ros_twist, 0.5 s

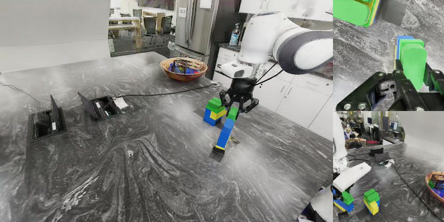R 435 0 129, 0 1 -100, -100 -6 -1, 31. Camera 385 574 497, 43 -69 -58, -83 -55 4

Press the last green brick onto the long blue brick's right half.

twist: {linear: {x: 0.001, y: 0.002, z: -0.003}, angular: {x: 0.00, y: -0.01, z: 0.00}}
gripper: {position: 0.000}
